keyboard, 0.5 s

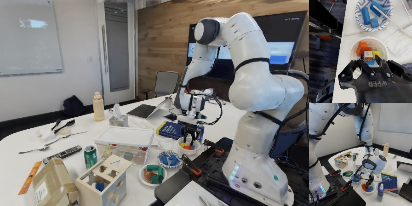R 246 568 851, -11 96 -26, -75 9 65, 50. Camera 633, 1 33 94, 100 -4 0

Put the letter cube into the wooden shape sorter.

> x1
